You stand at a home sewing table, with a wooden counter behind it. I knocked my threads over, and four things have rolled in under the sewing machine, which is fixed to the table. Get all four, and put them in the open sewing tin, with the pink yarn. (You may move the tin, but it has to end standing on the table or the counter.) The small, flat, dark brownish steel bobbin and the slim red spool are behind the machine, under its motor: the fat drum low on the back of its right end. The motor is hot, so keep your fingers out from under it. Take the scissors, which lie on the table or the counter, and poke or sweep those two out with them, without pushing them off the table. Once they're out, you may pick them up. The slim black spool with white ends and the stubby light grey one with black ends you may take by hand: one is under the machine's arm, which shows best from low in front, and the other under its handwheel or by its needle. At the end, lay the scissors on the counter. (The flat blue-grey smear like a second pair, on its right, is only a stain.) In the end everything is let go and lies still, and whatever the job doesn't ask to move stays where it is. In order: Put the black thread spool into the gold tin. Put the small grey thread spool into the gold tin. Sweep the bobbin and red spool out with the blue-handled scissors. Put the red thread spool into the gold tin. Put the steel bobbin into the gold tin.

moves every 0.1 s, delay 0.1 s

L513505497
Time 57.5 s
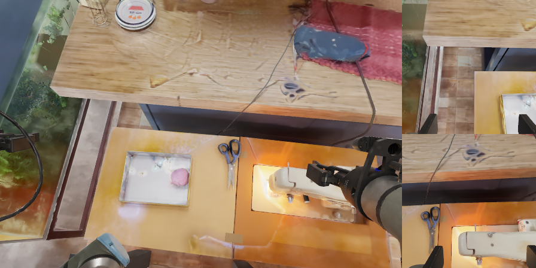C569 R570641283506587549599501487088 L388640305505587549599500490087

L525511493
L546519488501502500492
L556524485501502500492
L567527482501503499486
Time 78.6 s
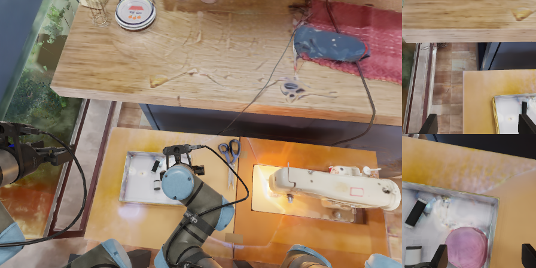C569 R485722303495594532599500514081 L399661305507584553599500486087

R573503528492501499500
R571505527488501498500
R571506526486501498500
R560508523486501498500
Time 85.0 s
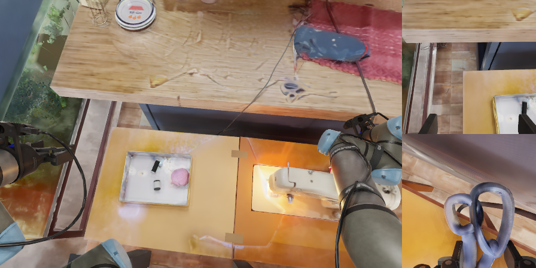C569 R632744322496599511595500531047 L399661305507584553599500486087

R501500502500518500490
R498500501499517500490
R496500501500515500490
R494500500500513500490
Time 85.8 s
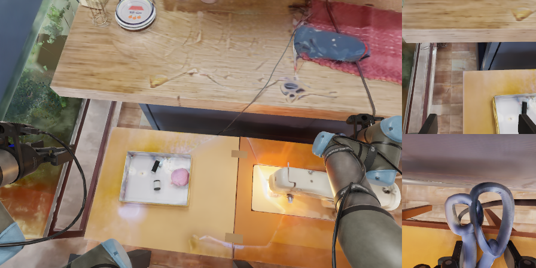C569 R629744322500599512600500494047 L399661305507584553599500486087

R489499500500509500490
R487499500500508500490
R486499501500508500490
R484499503500505500490
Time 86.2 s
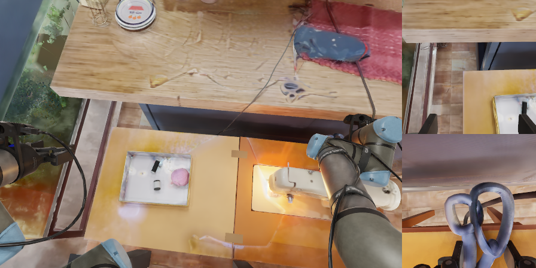C569 R625744322502599511598500483047 L399661305507584553599500486087

R483499505500503500490
R481499506
R480499506500502500490
R480499506501502500490
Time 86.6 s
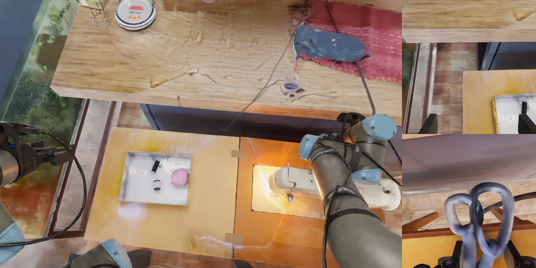C569 R618744324502599511598500480047 L399661305507584553599500486087

R481499506
R482499506500502500490
R483499505
R485499504
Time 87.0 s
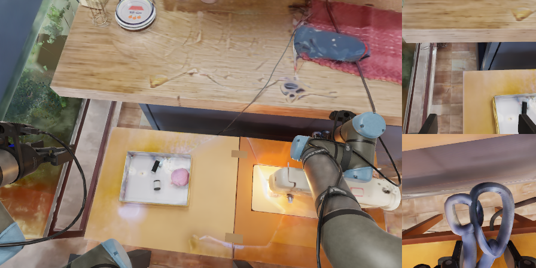C569 R612745326502599511597500477047 L399661305507584553599500486087

R488498504500501499490
R493499503
R497499501
hold
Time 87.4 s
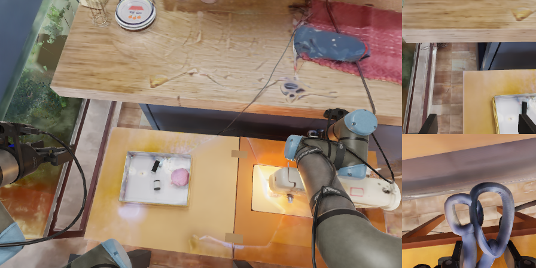C569 R609744328503599511597500476047 L399661305507584553599500486087

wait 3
R503499498
R506498497
R508491496
R507485497
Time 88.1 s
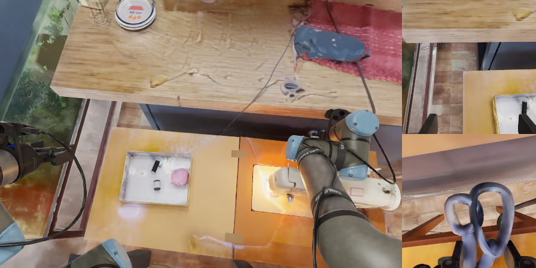C569 R610743326503599511597500476047 L399661305507584553599500486087

R504470499500503500490
R502461500500506501490
R502444502499518501490
R503435503498527501490
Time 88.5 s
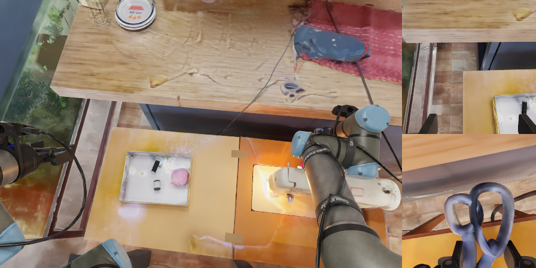C569 R611730326503599510595500469047 L399661305507584553599500486087

R504435505498531501490
R503443506499529501490
R502460512500524500490
R502470517500520500490
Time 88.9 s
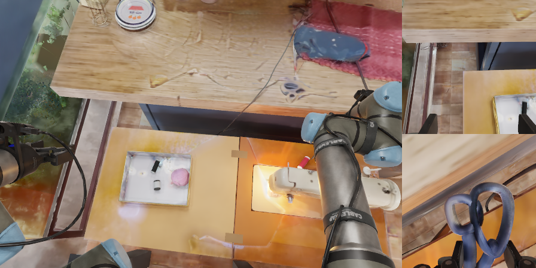C569 R613709328506600507576500435047 L399661305507584553599500486087

R500480535500514500490
R500482550500513501490
R498486565499510501490
R498489569499508501490
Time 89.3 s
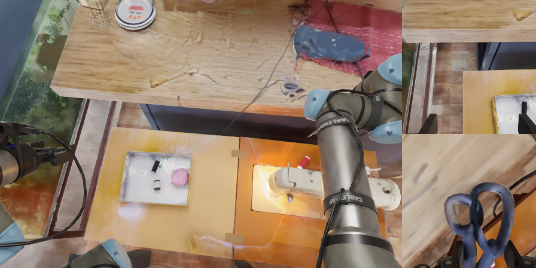C569 R613703341506600506566500425047 L399661305507584553599500486087

R497492568499505501490
R497494563499504501490
R498505548499503501490
R498516536
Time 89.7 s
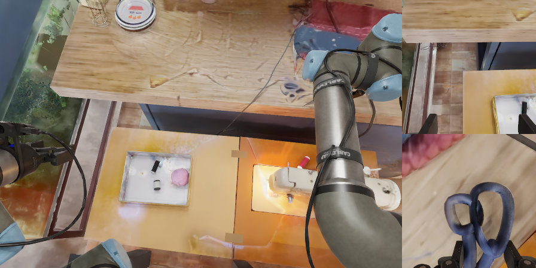C569 R612699368505600504560500420047 L399661305507584553599500486087

R499527517
R499528510
R499519502499501500528
R499509501499501500528
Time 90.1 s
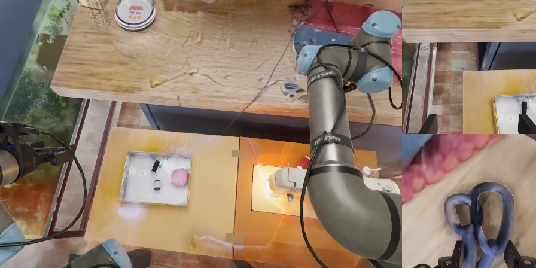C569 R612708372505600504559500419047 L399661305507584553599500486087

R499501500500500500528
R500501500500500500523
R500501500500500500510
hold
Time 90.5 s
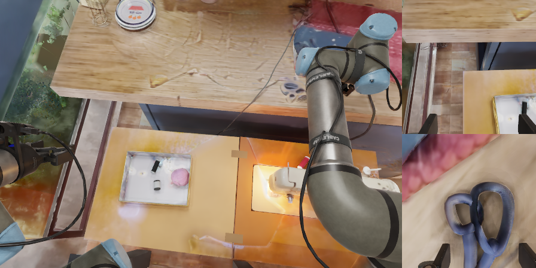C569 R612708372505600504559500419075 L399661305507584553599500486087

hold
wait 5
R500489499
R499477499
R497472493500500500493
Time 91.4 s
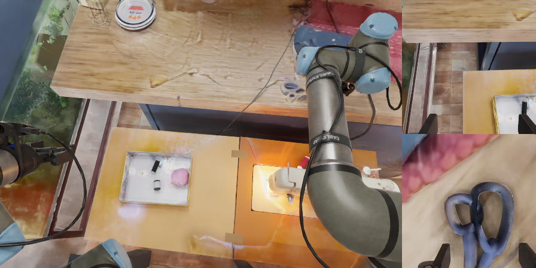C569 R612707372505600503559500419075 L399661305507584553599500486087

R495476488501500500493
R491489474500500500480
R487497464500500500486
R482505449499498501476
